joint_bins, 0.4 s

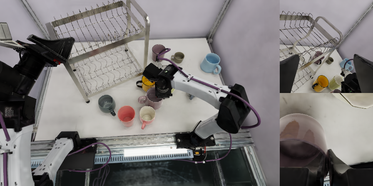R joints 45 85 66 -63 21 47, 211 -149 124, 35 -16 -92, -9 -99 13, 6. L joints -2 42 71 -17 20 -36, 235 219 497, 90 -38 19, -42 -75 51, 91. Camera -155 -4 857, 47 -3 -88, -6 -100 0

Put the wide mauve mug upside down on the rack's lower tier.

105 103 133 150 95 133 0 53 116 112 119 49 87 172
